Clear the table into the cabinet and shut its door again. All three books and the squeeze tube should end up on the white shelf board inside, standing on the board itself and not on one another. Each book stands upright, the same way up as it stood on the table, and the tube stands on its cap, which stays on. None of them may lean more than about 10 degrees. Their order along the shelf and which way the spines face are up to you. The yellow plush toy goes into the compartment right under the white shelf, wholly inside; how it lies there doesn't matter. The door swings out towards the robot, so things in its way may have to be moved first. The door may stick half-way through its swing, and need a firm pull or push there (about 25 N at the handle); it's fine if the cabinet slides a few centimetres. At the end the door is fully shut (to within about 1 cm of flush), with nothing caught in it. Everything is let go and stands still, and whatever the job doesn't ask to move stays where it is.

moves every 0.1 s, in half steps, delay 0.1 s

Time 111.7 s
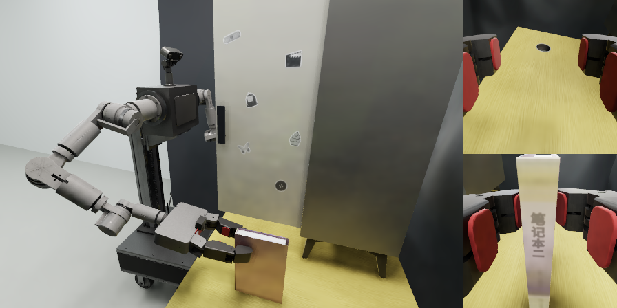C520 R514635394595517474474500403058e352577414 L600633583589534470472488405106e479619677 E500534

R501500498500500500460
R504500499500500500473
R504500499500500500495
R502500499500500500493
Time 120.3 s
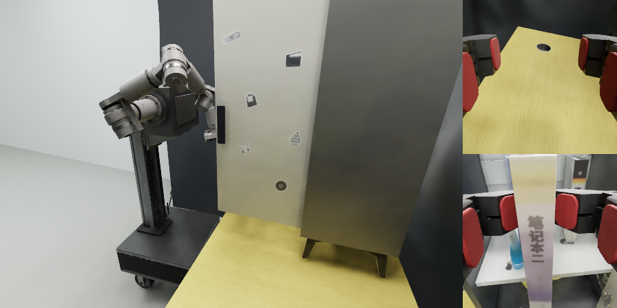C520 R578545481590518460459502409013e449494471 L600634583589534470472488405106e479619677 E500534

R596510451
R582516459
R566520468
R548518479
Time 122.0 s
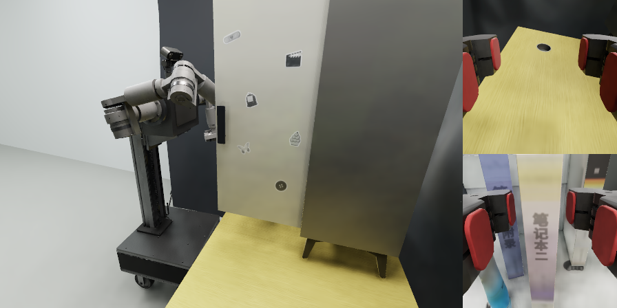C520 R602551468590515460459502409081e458506468 L600634583589534470472488405106e479619677 E500534

R458498519500500500512
R434494530
R406490541
R389488548
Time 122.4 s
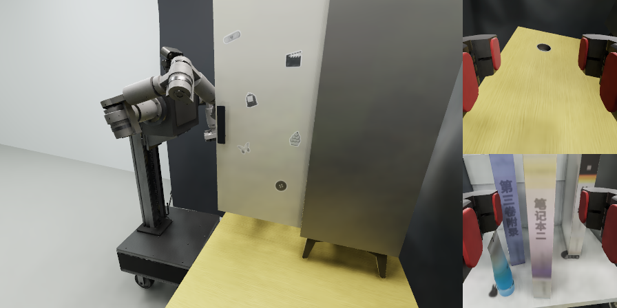C520 R594551472590515460459502409106e456503468 L600634583589534470472488405106e479619677 E500534

R395496560497494497500
R403502568494488495500
R443522584494472493500
R478536594493460492500
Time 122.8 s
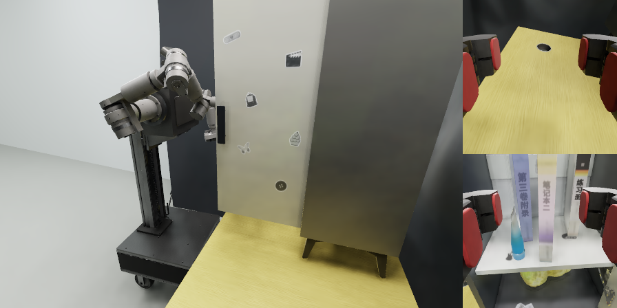C520 R571551487593512466466501406106e452497471 L600634583589534470472488405106e479619677 E500534

R490542593495456489500
R490544584499458490500
R482546580502460491460
R475544578502460491460
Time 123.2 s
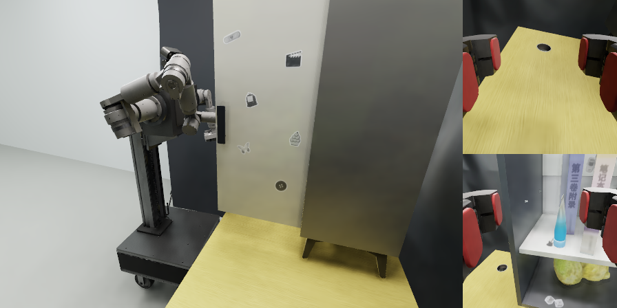C520 R568560506600505496496500400074e454502467 L600634583589534470472488405106e479619677 E500534

R460544577502460491460
R447544574504460493460
R427546576507460494496
R412546576507460494480
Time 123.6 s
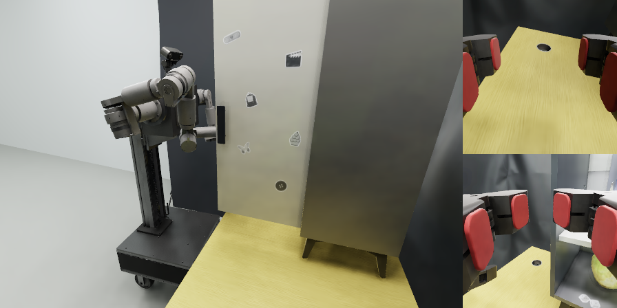C520 R559569522597499524524501403013e458511461 L600634583589534470472488405106e479619677 E500534

R397542566509462495500
R385538557510464497500
R378534545509466502500
R375530535509468503499
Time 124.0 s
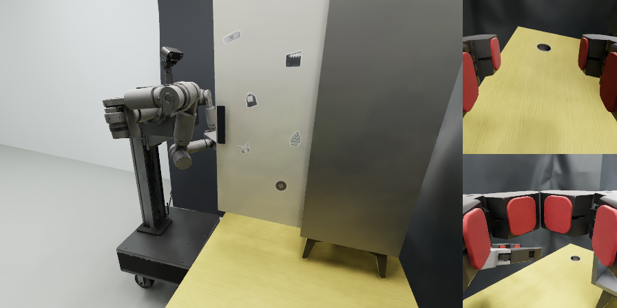C520 R537578535587494549550506413001e462524458 L600634583589534470472488405106e479619677 E500534

R371524515507472504499e500546465
R368524499504474505499e494542458
R372516475499474504499
R375512458497476505499
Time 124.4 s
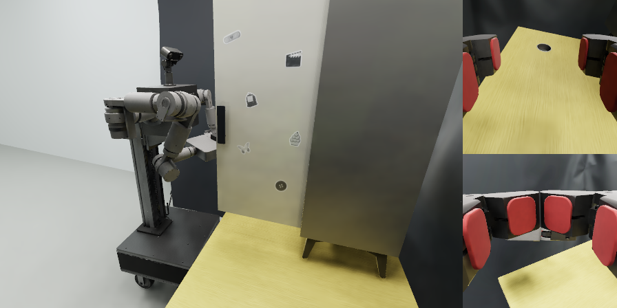C520 R514583537577494564564510424001e462532452 L600634583589534470472488405106e478619677 E500534

R384506439495480504499
R390504426492482502499
R404500409488488501499
R412498401487492500499e446468422
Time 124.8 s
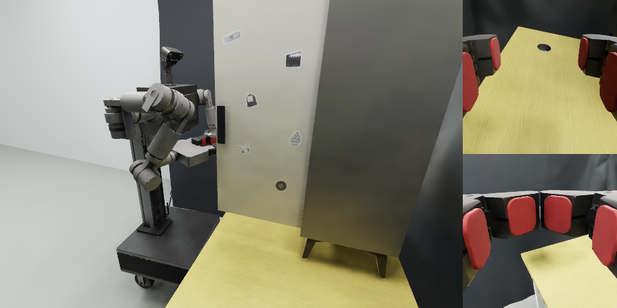C520 R486586523565500576576509435001e457533441 L600634584589534470472488405106e478619677 E500534

R424494391489498499499e432466412
R429492386489502499499
R436494383491508498499
R442494382494514500499e405484420
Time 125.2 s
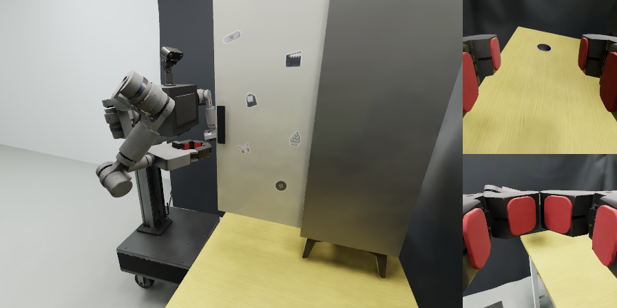C520 R472586503564506577577504436001e446528427 L600634583589534470472488405106e478619677 E500534

R453500376498520499499e387488415
R460502372501524496499
R480506370504528493499
R497506370505528490499e384514447
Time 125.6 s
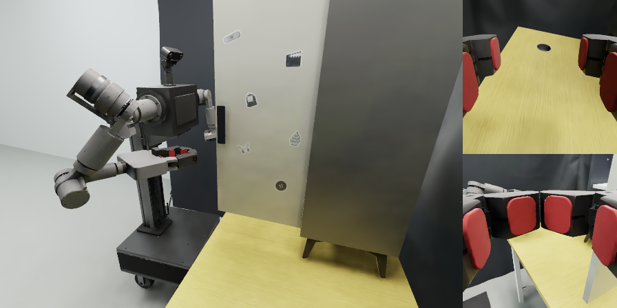C520 R462585478573507568568500427001e425528410 L600634583589534470472488405106e478619677 E500534

R524504372505528488499e390500460
R548500375504528486499
R569492388506526484499
R582488396506524484499e445510485
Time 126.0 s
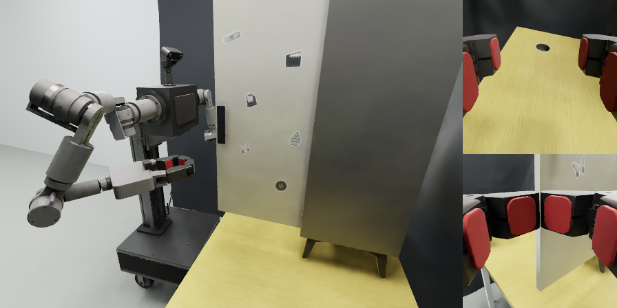C520 R467585448586496550550498413001e404531401 L600634583589534469472488405106e479619677 E500534

R592482431506520486499e470508490
R597476462508518485499
R584478500509512487499
R571484520509506489499
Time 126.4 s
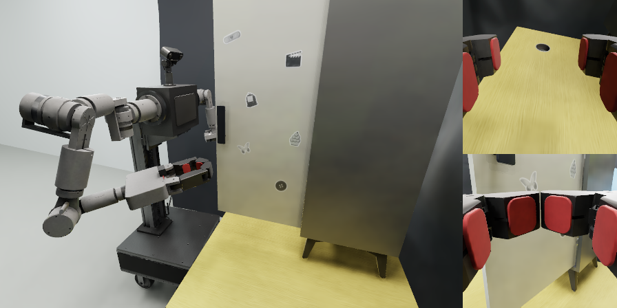C520 R484582436591485538538498408001e399533400 L600634583589534469472488405106e479619677 E500534

R547492525507502494499
R527496521503502497499
R512498511
R503500503
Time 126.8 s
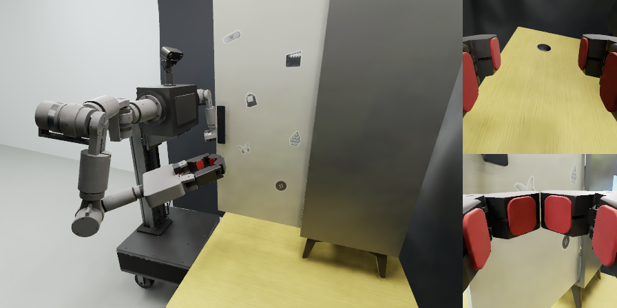C520 R495579440591478535536500407001e408537400 L600634584589534470472488405106e478619677 E500534

hold
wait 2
R503498510
R508498519
R510500528
